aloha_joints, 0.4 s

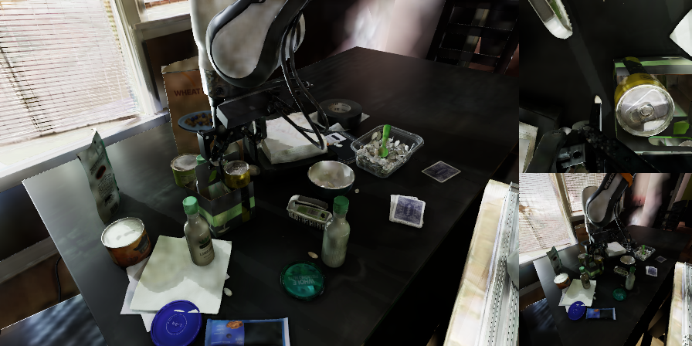R joints 5 22 6 -120 -3 141 32, 570 106 156, -2 -1 -100, 31 95 -1, 80. Camera 191 501 540, 50 -62 -60, -80 -60 -5
[0.085, 0.389, 0.100, -2.092, -0.059, 2.462, 0.559, 0.91]

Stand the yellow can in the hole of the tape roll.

[0.090, 0.457, 0.093, -2.090, -0.068, 2.541, 0.565, 0.91]
